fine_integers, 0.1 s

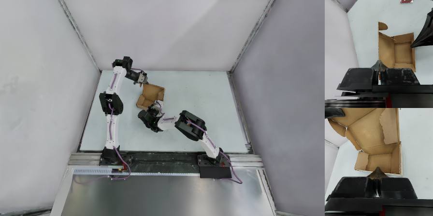R 357 99 63, 96 -4 -28, -16 -89 -43, 0. L 486 125 182, -1 -82 -57, -85 30 -42, 1. Camera -179 2 985, 50 2 -87, 1 -100 -1
35717,9896,6312,-22553,5772,-17149,0,48618,12492,18164,11898,-21273,11024,137

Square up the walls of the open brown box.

35624,9715,5830,-22897,5509,-17128,0,48488,12593,18283,11924,-21275,10939,0
